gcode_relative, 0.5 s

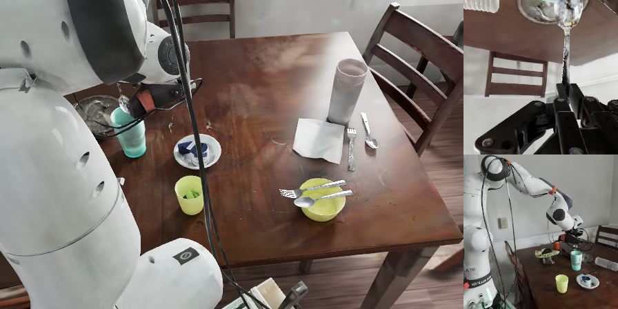R 644 -215 285, 83 12 -55, -12 99 2, 12. Camera -212 -9 876, 57 -37 -73, -54 -84 1

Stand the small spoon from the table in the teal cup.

G91 G1 X11.5 Y4.6 Z-2.3 A0.1 B-1.9 C1.6 S0.2
